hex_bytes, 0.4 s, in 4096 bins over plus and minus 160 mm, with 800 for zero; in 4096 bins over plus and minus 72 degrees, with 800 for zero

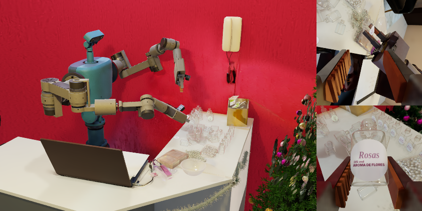R 141 661 1606, 67 55 50, 56 7 -83, 27. L 128 538 1754, 8 67 -74, 3 -75 -67, 31. Camera 821, 0 34 94, 100 0 0

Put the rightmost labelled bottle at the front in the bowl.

544CAC7A065D6E4991A8C8008008008008008008B3
